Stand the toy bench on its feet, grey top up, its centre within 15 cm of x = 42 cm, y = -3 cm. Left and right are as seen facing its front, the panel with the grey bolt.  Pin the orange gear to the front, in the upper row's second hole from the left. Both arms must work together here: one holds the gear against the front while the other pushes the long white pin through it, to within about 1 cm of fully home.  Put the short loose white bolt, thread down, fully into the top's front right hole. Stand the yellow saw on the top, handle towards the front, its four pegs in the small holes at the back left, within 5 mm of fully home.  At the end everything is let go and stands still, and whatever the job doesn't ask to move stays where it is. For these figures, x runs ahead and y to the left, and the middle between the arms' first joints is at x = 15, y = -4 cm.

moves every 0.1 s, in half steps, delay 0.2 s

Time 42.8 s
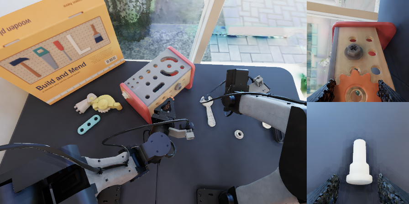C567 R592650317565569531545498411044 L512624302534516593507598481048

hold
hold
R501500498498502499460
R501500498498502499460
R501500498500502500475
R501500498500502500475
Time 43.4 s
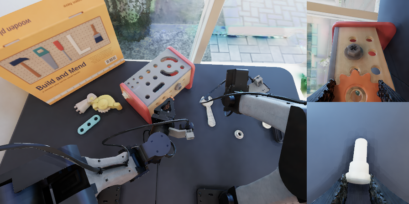C567 R592650317565569532545499411026 L512624302534516593507598481048

R501500498500502500475
R499476497 L498500506
R497452497 L496502511
R488428493501494504490 L495504515501500503490
R479404494503488510490 L497504514
R463408497508476518490 L500500513
R452428498510466527490 L501494515
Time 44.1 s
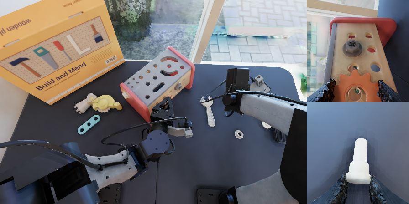C567 R591648315564571530546497411026 L510625303532517593506598480048

R442456490506460532490 L501492515
R439476480502456535490 L501490515504502499490
R434488476502452537490 L505486510507504498490
R432486478504450537490 L508484507507504498490
R428482483505450538490 L506482506508502496490
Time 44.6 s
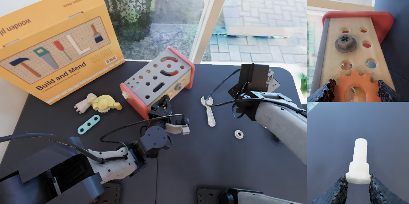C567 R585636315546577545560510420026 L509627306532519593504598479048

R425478484507448539490 L506480506506500496490
R423476483507448539490 L504480506506500496490
R422478480507448539490 L504480506506500496490
R418476479509446539490 L504480506506500496490
R418476479511446540490 L504482506506500496490
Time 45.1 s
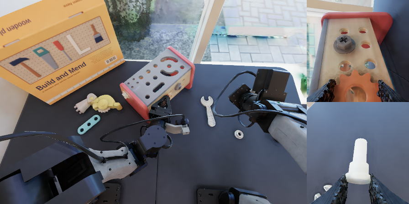C567 R575635311516583554573527437026 L509628306532519593503598479048

R417472477511446540490 L505484504504500495490
R417470477514446539490 L505486504
R415466476514446539490 L506490502
R415464476515446541490 L504492501
R416462474515446541490 L502496501
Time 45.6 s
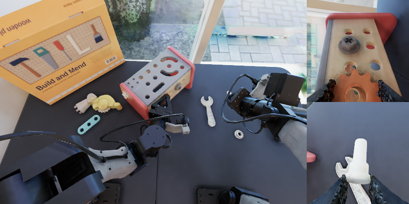C567 R566633308484581556578545457026 L509626306532517593504598481048

R415460476515446541490
R417460477515446541490
R418458479516446544490
R423452483518448545490
R425446484520448545490
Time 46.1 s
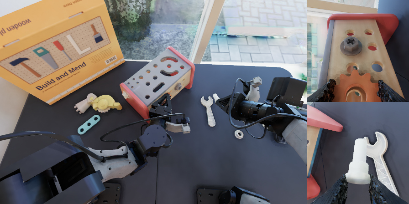C567 R554632304453573550575562479026 L510626307533517593504598481048

R426442482520448545490
R426442480519450547490
R426442476517450547490
R425442473517452548490
R424442470517454548490
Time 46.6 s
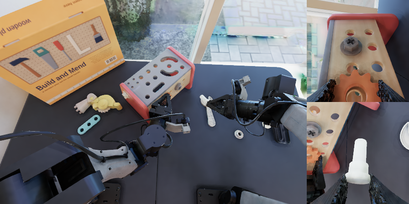C567 R544629302427558536563578501026 L510626307533517593504598481048

R420442469517456548490
R437446475513468541490
R445450480509480533490
R452456485510488527490
R452460487506492524490
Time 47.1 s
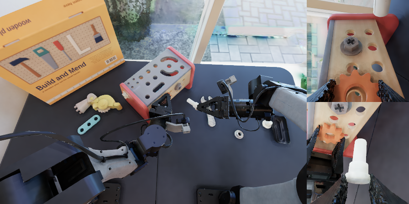C567 R534627298411542518545587518026 L510626307533517593504598481048

R457466489505494523490
R467470490503498520490
R471472492502500518490
R469472493502502518490
R467472492503502516490
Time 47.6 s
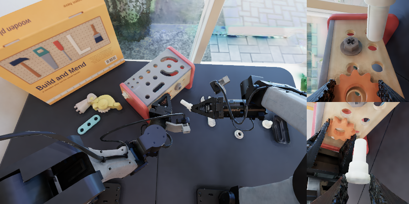C567 R529626297408537513540589523026 L510626307533517593504598481048

R467468492505502517490
R474462497505502515490
R479462499505500517490
R484462498505500517490
R485462495505500517490
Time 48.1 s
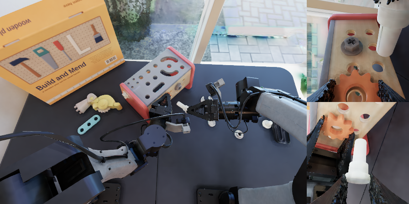C567 R526628296408537514540589522026 L510626307533517593505598481048

R485462495505500517490
R483462494505500517490
R486466493503498514490
R489474494503498510490
R495486496502500507490
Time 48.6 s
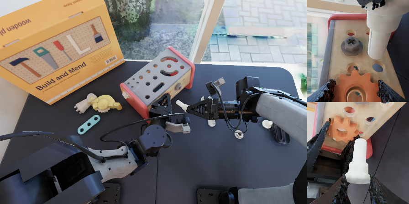C567 R525626296407534514537590523026 L510625307533516593505598481048

R497492497
R499496497
hold
hold
R501504498
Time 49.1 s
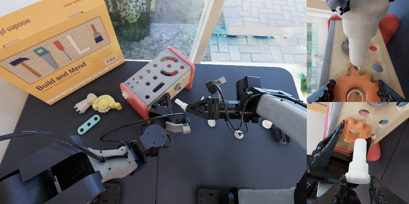C567 R524623296406530515533591524026 L510625307533516593505598481048

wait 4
R498502499
R494502498499500502490
R492502497501498503490
R494500500505498504490
R494496504509500505490
R494496504509500505490
R492496504509500505490
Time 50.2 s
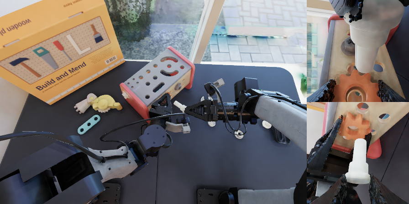C567 R523624294405530514532592522026 L510625307533516593505598481047

R493492508511500506490
R493492508511500506490
R493492508511500506490
R494490506511500506490
R495490507511500506490
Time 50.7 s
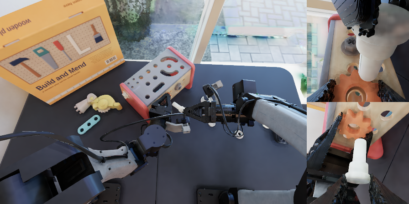C567 R521625294405527514530593523026 L510625307533516593505598481047

R495490509511500506490
R495490509511500506490
R493492508509500503490
R495490509509500503490
R494490511509500503490
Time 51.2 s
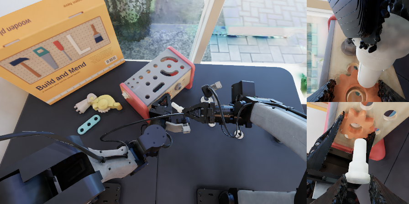C567 R520625293404525514528593524026 L510625307533516593505598481047

R492490510508498503490
R492492510508498503490
R493492508508500503490
R493492508508500503490
R493492508508500501490
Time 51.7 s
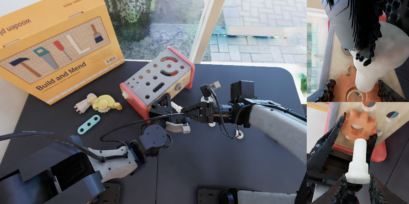C567 R519625294404524514527593525026 L510625307533516593505598481047

R490490509506498500490
R491492507506498500490
R491494507506498500490
R491494507506500500490
R491496507506500500490
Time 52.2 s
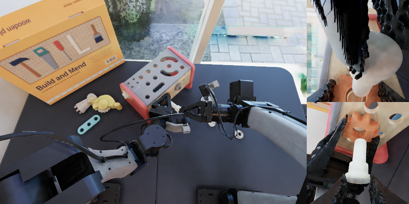C567 R518624294404524514527593525026 L510626307533517593505598481047

R491496507506500500490
R494496506506500500490
R496498505506500500490
R498498506506500500490
R498498506507498498490
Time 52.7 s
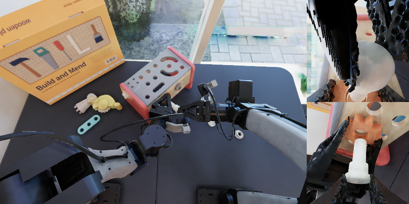C567 R517624295404523515526593525026 L510626307533517593505598481047

R499498504507498498490
R499498504507498498490
R499498504507498498490
R499498504
R499498504
R499498504
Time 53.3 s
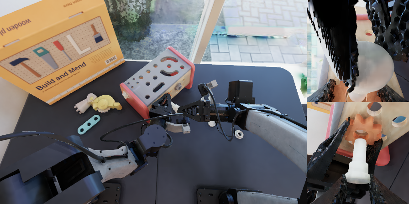C567 R516624295404523515526593526026 L510626307533517593505598481047

R499498504
R499498504
hold
hold
hold
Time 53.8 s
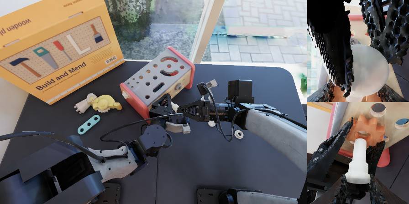C567 R516624295404523514526592529026 L510626307533517593504598481047

hold
R502502505
R504504508
R501504509
R499506510
R497510509
R496510511
R495510513
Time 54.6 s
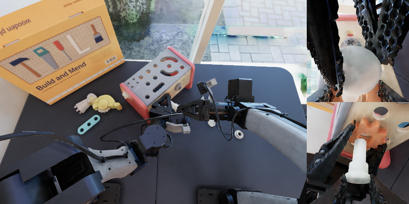C567 R516623295404523514526592530026 L510626307533517593504598481047

R495510515
R495510513
R496510511
R496510511
R494510511
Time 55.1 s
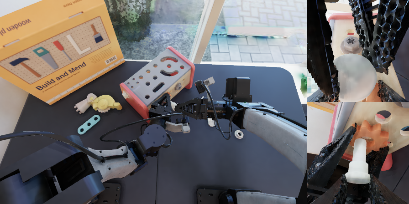C567 R514622296403523513526592529026 L509626307532517593505598481047

R493512512 L505500498
R496512511 L503500497
R496514511 L505502498
R496516511 L506502496
R498516512503504497490 L508502496
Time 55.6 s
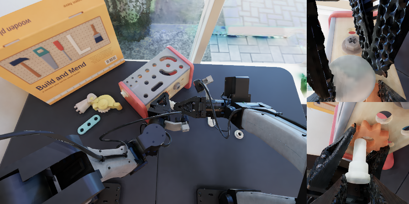C567 R513622297403522513525593527026 L508625308530516594505598481047

R499516510505504498490 L508502494
R500516511505504498490 L508502494
R500516511505504498490 L508502494
R500516511504504495490 L508502494
R500516511504504495490 L508502494
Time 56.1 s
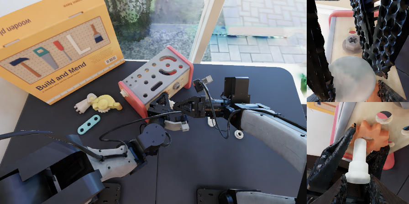C567 R513622297403522513524593526026 L508625308530516594506598482047

R500516511504504495490 L508502494
R500516511504504495490 L508502494
R500514511506502496490 L508502494
R500514511506502496490 L508502496
R500516511506502496490 L508502496
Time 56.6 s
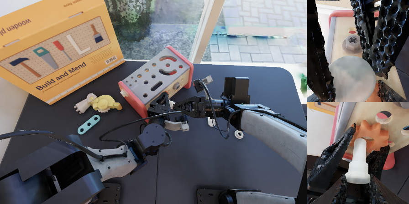C567 R513622297403521513524594526026 L508625308530516594506598482047

R500514511504504495490 L508502496
R500514511504504495490 L508500496
R501514509506504496490 L508500496
R500514511506504494490 L508500496
R504512508506502494490 L508500496
R506512506506504494490 L508500496
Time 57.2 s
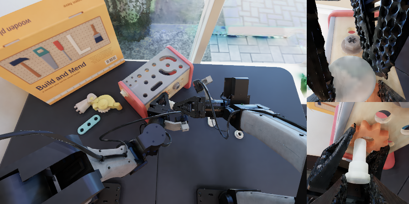C567 R512622297403521513524594526026 L508625308530516594505598481047

R508512503504504495490 L508500496
R510512501504504495490 L508500496
R513510500504504495490 L508500496
R514510497504504495490 L506500496
R514508497504502495490 L503498497
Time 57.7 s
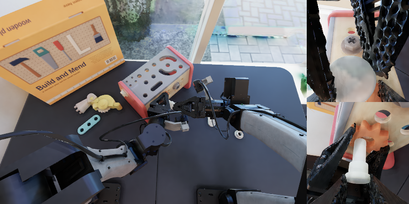C567 R513622297403521513524594526026 L508626308530517594505598481047

R513504494504502495490
R512502496504502495490 L499494502
R510498495506502496490 L496492505
R509496499506502496490 L494492506503496497490
R509494499505502498490 L491492507503494497490
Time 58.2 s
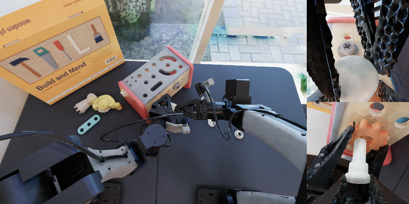C567 R514624296403522513525593525026 L510627306533518593503598480047

R507496505505502498490 L489492507503494497490
R504496508 L488492509503494497490
R503496510 L488492509503494497490
R500498513 L489492507503494497490
R500498513 L489492507503494499490
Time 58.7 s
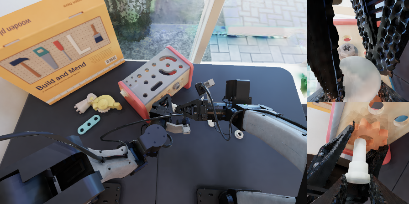C567 R514624295403522514525593526026 L510627306534518592503598479047

R500498511 L491494507503494499490
R500500511 L492500506
R501500509 L492500504
R502500507 L490508505498496506490
R502500505 L490510505498496506490
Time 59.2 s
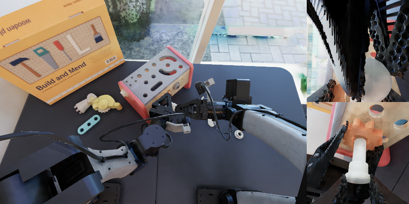C567 R514624296404522514526593528026 L510624307534515593507598482047

R501500504 L490510503498496506490
R501500504 L491510501498496506490
L493510502498496506490
L493510502498496506490
L493510502498498506490
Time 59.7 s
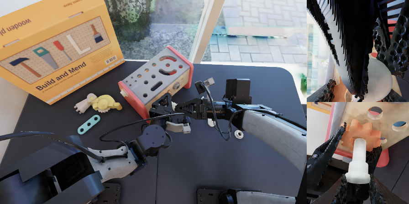C567 R514624297404523515527592527026 L510624307534515593507598482047

L493510502498498506490
L496510501498498506490
L496510499
L496508499
L496506501
L498504499
hold
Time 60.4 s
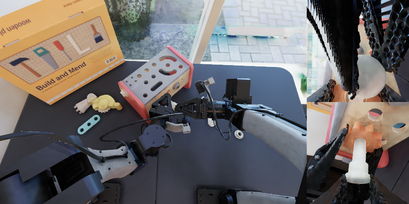C567 R514624297404523515527592528026 L510625307533516593505598481047

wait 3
R504500495 L497500501
R505498491 L495500502
R507498488 L493500502
R506498483 L490500503
R503498486 L490502505
R501496490 L488502504
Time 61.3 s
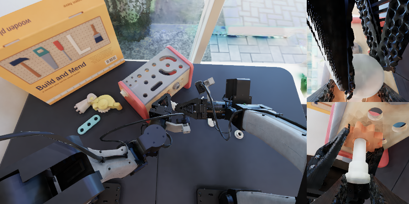C567 R514624297404523515527592528026 L510625307533516593504598481048

R498496493 L489502502
R496496494 L487504502
R495496496 L487502502
R494498498 L490502499
R497498497 L494502498
